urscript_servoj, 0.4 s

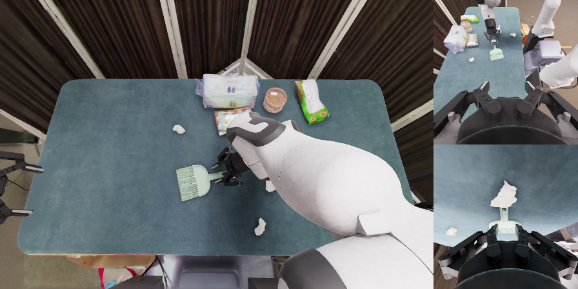R joints 15 22 -3 -133 63 131 -10, 440 -39 51, -17 63 -75, -97 -25 1, 42. L joints 0 -28 36 -140 -14 99 78, 325 377 319, 1 -56 -83, -100 -2 0, 85. Camera 234 -36 850, 37 0 -93, 2 -100 0
servoj([0.2671, 0.3812, -0.0546, -2.3234, 1.1030, 2.2898, -0.1804]) # right
rq_move(130) # right
servoj([-0.0047, -0.4905, 0.6229, -2.4447, -0.2440, 1.7342, 1.3567]) # left
rq_move(0) # left

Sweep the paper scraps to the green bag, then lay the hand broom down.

servoj([0.2672, 0.4592, -0.0434, -2.2831, 1.1333, 2.3281, -0.2191]) # right
rq_move(129) # right
